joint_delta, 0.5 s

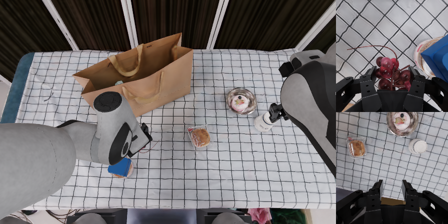R joints 2 -34 -17 -148 -10 112 -65, 338 -356 311, -5 2 -100, 20 -98 -3, 34. L joints -27 -2 1 -162 -15 155 83, 312 91 79, -10 -8 -99, -65 76 1, 54. Camera 131 -28 860, 37 -1 -93, -1 -100 0

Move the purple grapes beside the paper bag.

R500500500500500500500499 L500565500526459569272460
